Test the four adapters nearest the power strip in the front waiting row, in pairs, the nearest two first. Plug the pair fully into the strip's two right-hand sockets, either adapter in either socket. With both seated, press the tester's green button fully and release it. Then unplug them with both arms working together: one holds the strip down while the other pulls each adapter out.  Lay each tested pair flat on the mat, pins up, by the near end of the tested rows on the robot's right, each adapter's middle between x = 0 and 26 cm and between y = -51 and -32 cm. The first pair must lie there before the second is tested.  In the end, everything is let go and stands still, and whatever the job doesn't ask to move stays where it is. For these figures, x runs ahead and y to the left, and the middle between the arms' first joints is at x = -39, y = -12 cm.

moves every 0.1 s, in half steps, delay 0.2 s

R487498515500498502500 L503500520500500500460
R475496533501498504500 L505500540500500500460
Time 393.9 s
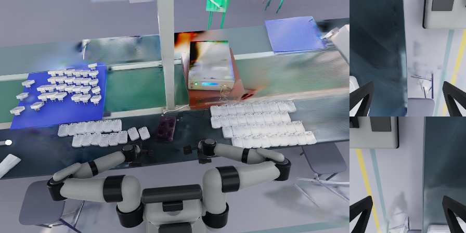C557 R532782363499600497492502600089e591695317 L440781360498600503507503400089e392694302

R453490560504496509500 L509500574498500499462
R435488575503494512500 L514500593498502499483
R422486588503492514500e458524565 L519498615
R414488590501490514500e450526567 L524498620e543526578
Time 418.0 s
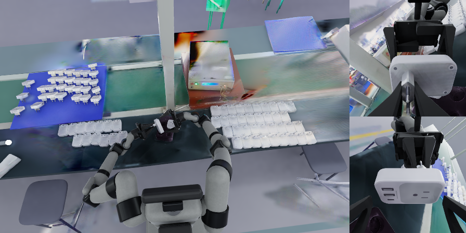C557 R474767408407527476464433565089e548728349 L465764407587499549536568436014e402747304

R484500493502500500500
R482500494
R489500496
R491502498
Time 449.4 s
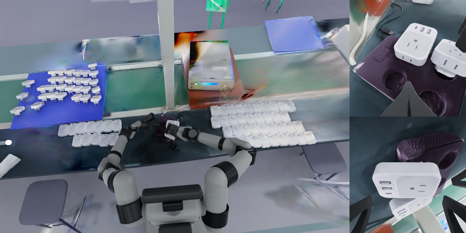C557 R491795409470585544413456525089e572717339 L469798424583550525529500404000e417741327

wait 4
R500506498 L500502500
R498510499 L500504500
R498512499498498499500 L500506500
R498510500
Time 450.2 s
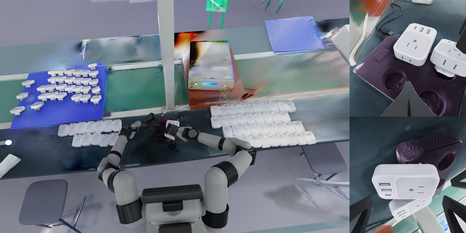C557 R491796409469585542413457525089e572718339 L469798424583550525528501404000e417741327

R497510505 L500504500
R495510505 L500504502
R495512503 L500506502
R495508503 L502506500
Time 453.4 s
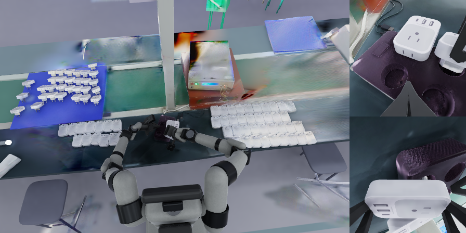C557 R488802411469585542413457525081e568722340 L469802425583549526528503404000e420743329

L499512494
L497512497
L497512495
L499512494
L497512495
R500490500 L499510496
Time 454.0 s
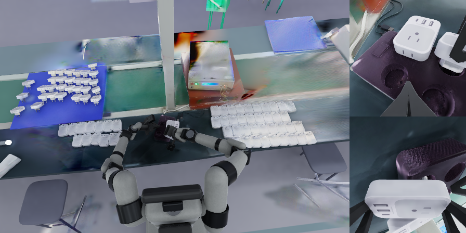C557 R488802411469585542413457525081e568721340 L469802425583549525528503404000e420743329

R500478500 L499510496
R500470500 L497512495
R499464502 L497512495
R499464502 L497510497
R499462502 L499510496
R499462504503502503490 L488496494496498499500
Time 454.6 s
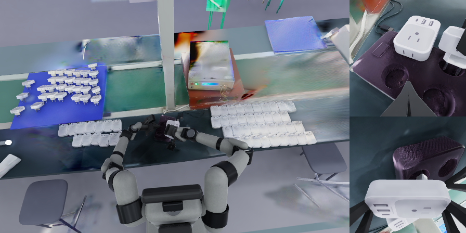C557 R488797410469585542413456524081e570719340 L469802425584549525527503404000e420743329

R499462506506502507490 L480482494493498496500
R503456505517504519490 L471468492478498485500
R506444507528506530490 L471450499467498475500
R515442505536508539490 L472432504459496466500
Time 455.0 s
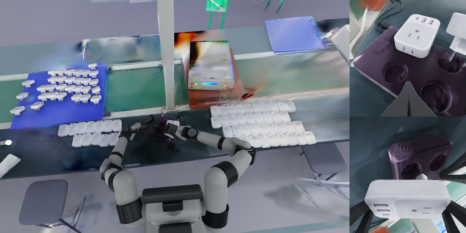C557 R488790410463581546417450522081e574717337 L466802422585547522528494404000e419741329

R525448500537510545490 L475420508455494459500
R532450505538510549490 L496416501453496456500
R536448514540510550490 L513420493451496456500
R542452523540510548490 L530424487451496456500
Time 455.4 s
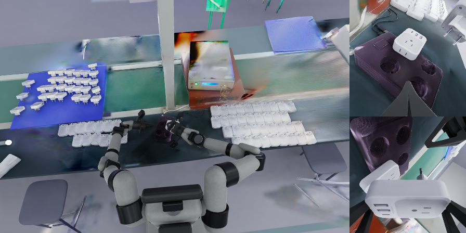C557 R491777411444551566438422508081e581718331 L460791421594530512526455414000e418738331

R543458525538508547490 L536428485453496458500
R538470524531508538490 L541436482451496458500
R534478521526508531490 L546438479451496456500
R517482512518506525490e495558481 L548444476451498456500
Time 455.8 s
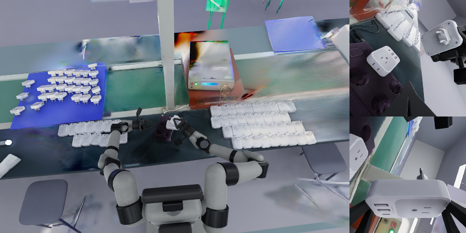C557 R499768416438512578466407487081e584726325 L466779417599505510510421439000e419736332

R511484512512504518490e495556479 L548452476449498458500
R500500500504500509490 L554458483457496465500
R490506494 L563454489466498469500
R491500498 L570456502483498479500
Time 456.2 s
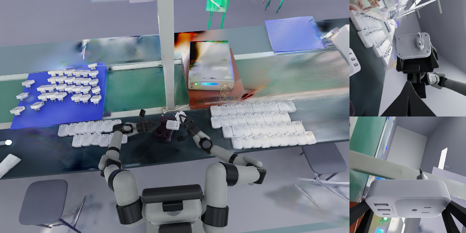C557 R503765418440497580477405479081e583734322 L477770412597480516485405473000e420740331

R494496499e500530482 L572462510496500491500
R494496501e499536478 L558468511
R496504499 L542470511
R495508495 L520478508
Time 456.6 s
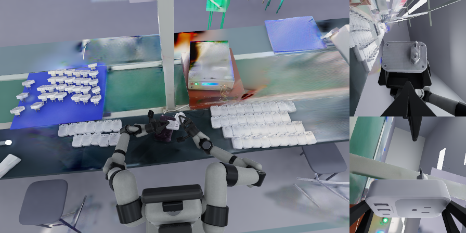C557 R503763419440495580478405477081e583736321 L489766412595475518479405478000e423744330

R501494504 L510482506
R503494505 L503484503
R500496502e500514490 L501486504
L501486504
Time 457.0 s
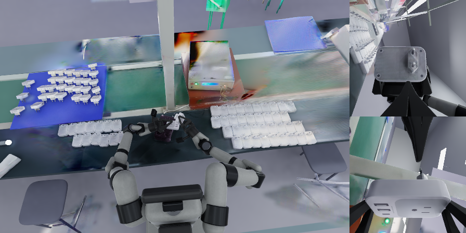C557 R502765418440496580478405478081e583738320 L491765413595475517479405478000e425745331

L501486504
L501488504
L500490502
L500494502
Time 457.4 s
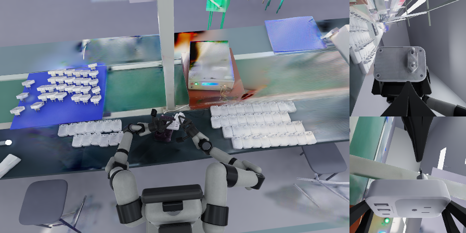C557 R502765418440496580478405478081e583739319 L491764413595475517479405478000e425745331

L500496502
hold
hold
hold
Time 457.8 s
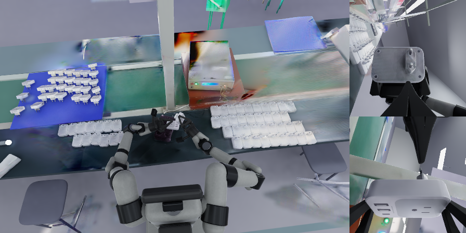C557 R502765418440496580478405478081e583740319 L491764413595474517478405478000e425745331

L498500500500500500538
L500500500500500500538
L500500500500500500530
L500500500500500500510
hold
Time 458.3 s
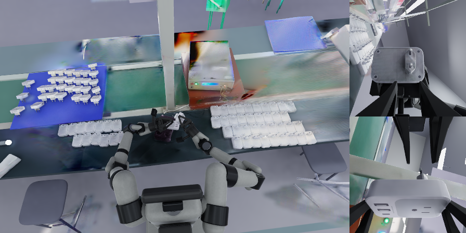C557 R502765418440496580478405478081e583740319 L491764413595474517478405478036e425745331

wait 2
L510494508
L520490516498498500500
L530484522
L532482523500496498500
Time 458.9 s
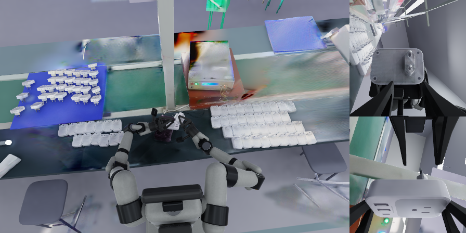C557 R502765418440496580478405478081e583740319 L493763414595474518478405478037e426745332

L525486521
L521488518
L509496512
L504496507
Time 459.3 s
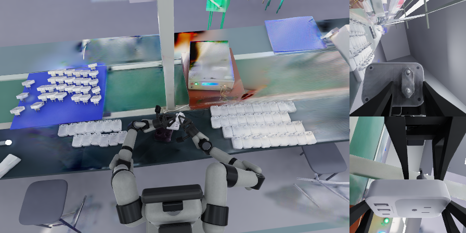C557 R502765418440496580478405478081e583740319 L498760418594473519477405479037e430744334

L499502502
L499504502
L499504502
L499504502
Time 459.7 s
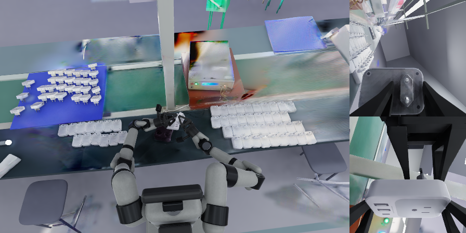C557 R502765418440496580478405478081e583740319 L499760419594473520478405478037e431743335

hold
hold
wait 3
L500500500500500500463
L500500500500500500463
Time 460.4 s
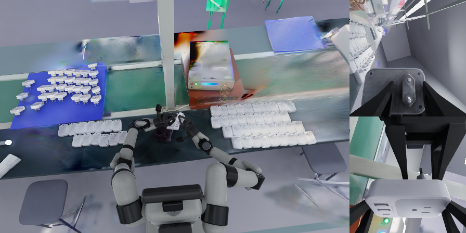C557 R502765418440496580478405478081e583740319 L499760419594474520478405478030e431743335

L500500500500500500477
L500500500500500500487
L500500500500500500487
L500500500500500500487
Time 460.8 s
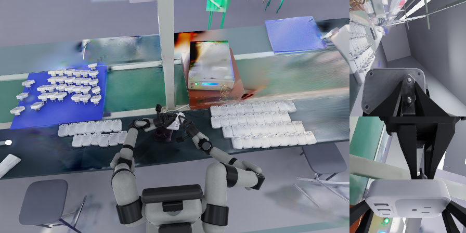C557 R502765418440496580478405478081e583740319 L499760419594474520478405478014e431743335

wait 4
R500500500500500500514
R500500500500500500509
R500500500500500500509
hold
hold
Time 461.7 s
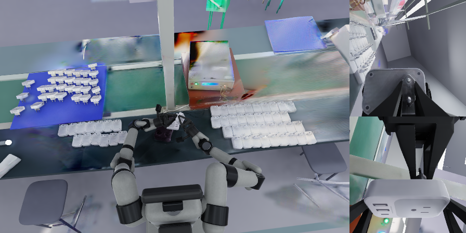C557 R502765418440496580478405478089e583740319 L498760419595474520478405478014e431743335

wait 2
R515498492497500497500 L491500504
R527492483497500495500 L484500510
R532476480489496478500 L482514512505502505490
R527462485484494465500e550418484 L482530512509504510490
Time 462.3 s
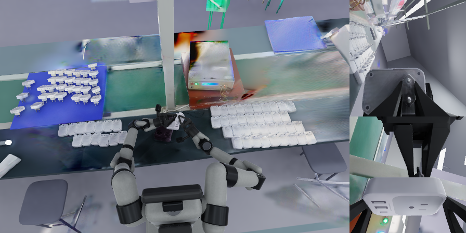C557 R504763416439497579477405478089e585735318 L497760420594473520478405478014e431741336

R523436493480490449500e547388491 L516546498522508522490
R522430497478490441500 L552554486534512529490
R523426501478488440500 L598548463541516536490
R523422509478488440500 L622538451544516537490
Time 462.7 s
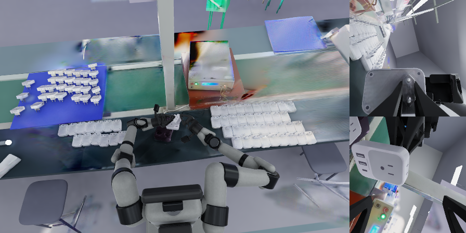C557 R508754413439534571444417492089e593716317 L501771419599489511494408462014e434738339

R523420521478488440500 L631528445546516539490
R519420530478488441500 L625534444545514541490
R518426543479490443500 L628528443545516541490
R506428544479486443500 L631520445544516539490
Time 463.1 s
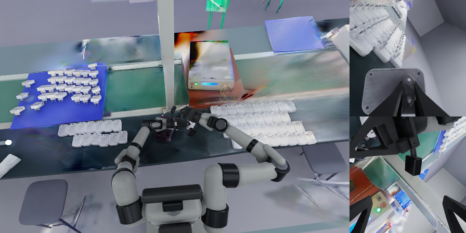C557 R514742417457570556414449498089e589700324 L527778409599517500513426434014e438742337

R501430547479486447500 L633518446546516539490
R496430546480486451500 L634516448546516539490
R492444537482488459500 L634514450546516540490
R488458527485490464500 L636514450548516540490
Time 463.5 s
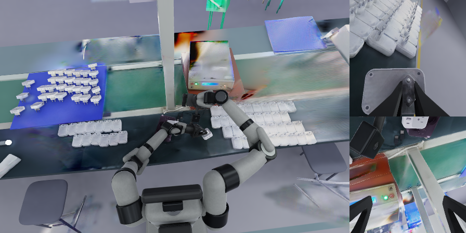C557 R518732425481589543402481497089e578694336 L549784399591542499522451416014e447742338

R488470517490492476500 L619534454544516539490
R490476511492494485500 L601552458542516537490
R493488504496496493500 L560564476531510528490
R496494501 L532564488521508518490
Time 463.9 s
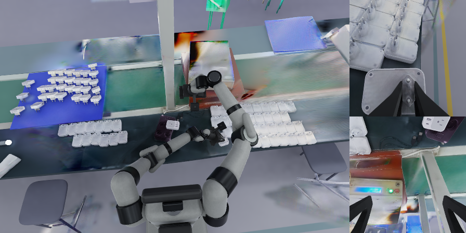C557 R517726430497594534400499493089e563687345 L574793390574567508520490402014e466737340

L511554495510504508490
L503546493
Re497488497 L503522493
Re497488497 L507502494
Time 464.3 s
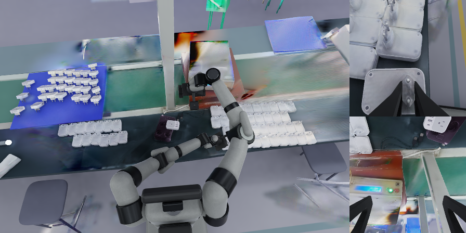C557 R517726430498594534400500492089e561685346 L575804390569571512519498402014e474736339

R500496502 L507496496
L507496496
L506496499
hold
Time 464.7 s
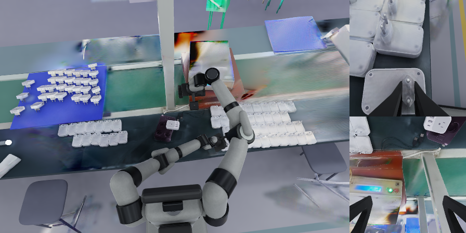C557 R517725430498594534400501492089e560684346 L576804389569571512519498402014e475736338

hold
hold
hold
hold
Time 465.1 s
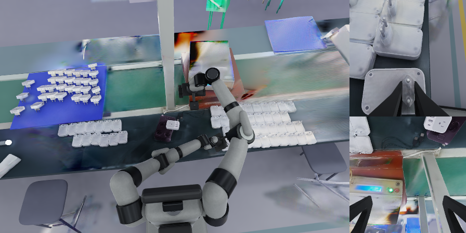C557 R517725430498594534400500492089e560684346 L576803389570571512518498402014e475736338

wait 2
L500506498
L500510498
L500510498502502500490
L498512500
L500514498
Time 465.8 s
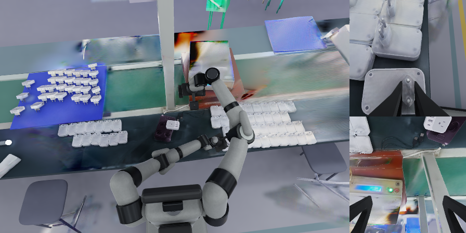C557 R517725430498594534400500492089e560684346 L577804389570570512518500402014e476737338

L499514496500502502490
L501508498
L502506500
L500510498
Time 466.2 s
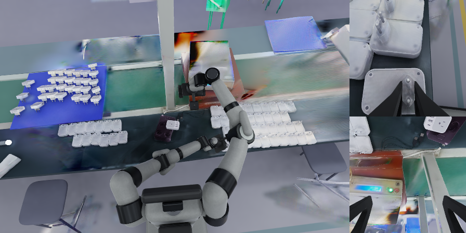C557 R517725430498594534400500492089e560684346 L576806389570571513517501401014e476737337

L500500500
L500500500500500500490
hold
hold
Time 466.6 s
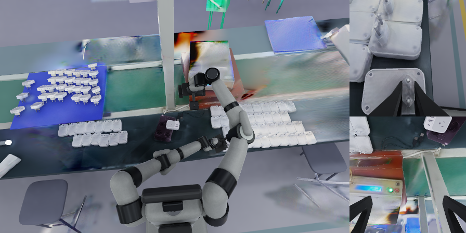C557 R517725430498594534400500492089e560684346 L577806389570570513516502401014e477737337

L498502500500500500525
L498502500500500500525
L498502500500500500521
L498504500498500500505
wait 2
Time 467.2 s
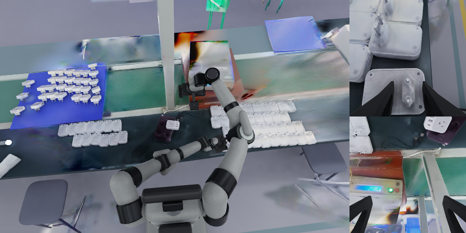C557 R517725430498594534400500492089e560684346 L577807389570570512516501401037e477737337

hold
L494482499
L487464499
L467444500502498500500
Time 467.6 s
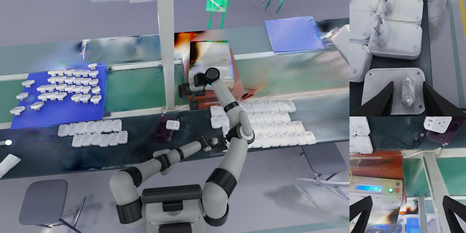C557 R517725430498594534400500492089e560684346 L577804388571569511515500401037e473737338

L447440502
L411442504502496501500
L388442504502496500500
L360462508500494498500
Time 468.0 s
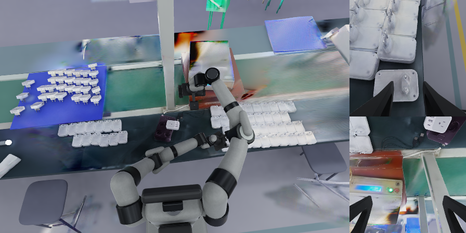C557 R517725430498594534400500492089e560684346 L568788387574566512515501401037e458738339

L345478516500492498500
L339492515500492500500
L342496510500494498500
L348490511501494496500
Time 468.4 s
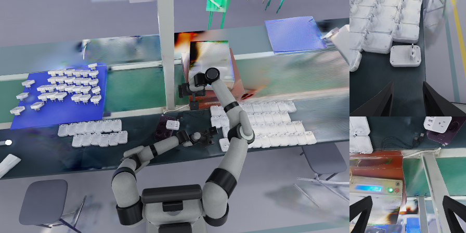C557 R517725430498594534400500492089e560684346 L541782388576563516519501402037e432736336

L347494511501494496500
L348494517499494496500
L349494523499494496500
R493518496500502500500 L354494534499494496500
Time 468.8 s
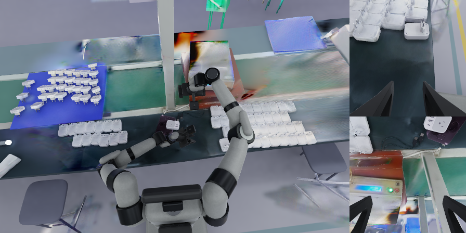C557 R517725430498594534400500492089e561685346 L512779392578560519522502402037e411730326

R484538492500504500500 L357496540499494496500
R470570486500506500500 L369498555499494494500
R467598483498510500500 L373502573499494494500
R462618478498512500500 L391514585499494494500
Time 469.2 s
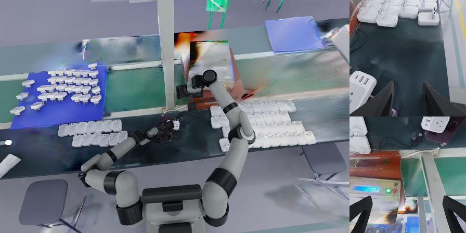C557 R512730429499593536400501494089e562687345 L489776400580556521524503403037e402725320

R458622477498512500500 L408522591498496492500
R454624480499512502500 L445554583498496492500
R452624480499512502500 L480576571500498492500
R445624484499512502500e476560512 L510584541498500492500
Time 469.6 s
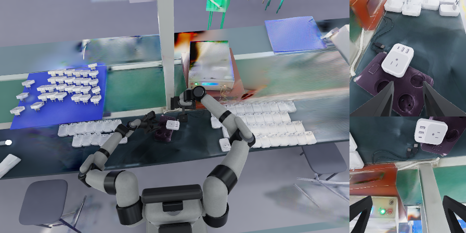C557 R504756425503593536400501505089e563699347 L467783420581553525529502404037e406729324

R446624488499512502500e466562514 L519580520499500494500
R452616499500510502500 L516552508
R460612503500510502500 L511532504
R468596503498508500500 L504512501
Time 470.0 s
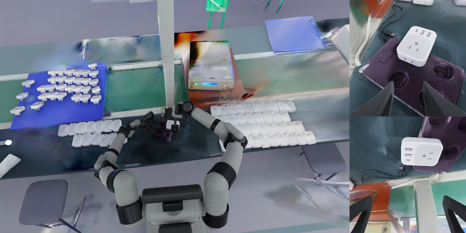C557 R495776424505593536401500511089e558709349 L468797425582551525529500404037e415736328

R472580502497506503500 L499504502
R481552507
R491538506
R497518503
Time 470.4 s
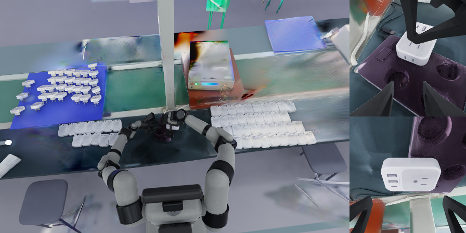C557 R491793426506593535401500515089e551718350 L469798425583550525529501404037e417738329

R498506500
hold
hold
hold
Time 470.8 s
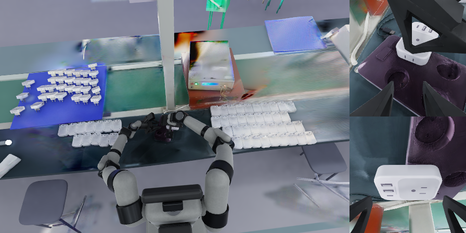C557 R490794426506593535401500515089e550720350 L469798425583550525529501404037e417738329

hold
hold
hold
hold
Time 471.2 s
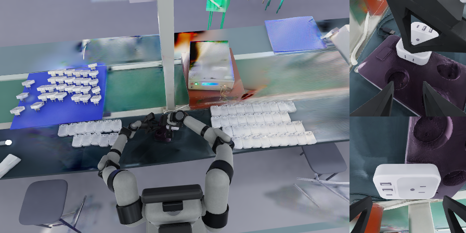C557 R490794426505593535401500516089e550720350 L468798425583550525529501404037e417738329

R500506500 L500500500500500500463
R500510502 L500502500500500500463
R503512503 L500502500500500500477
R502508501 L500504500
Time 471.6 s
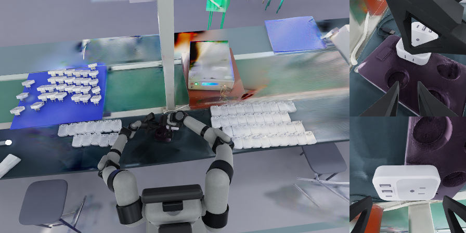C557 R490795426505593535401500516089e549720350 L468798425583550525529501404003e417738329

R500508502
R499510502 L500504500
R501512504 L502504500
R500510502 L502504500
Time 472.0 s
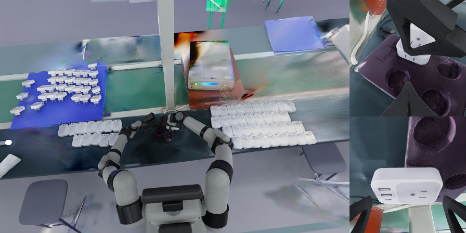C557 R490797427505593535401500516089e548721350 L468799425583550525529501404000e418738330

R502510501 L500504500
R500510500 L500504500
R502512501 L500504498
R500510502
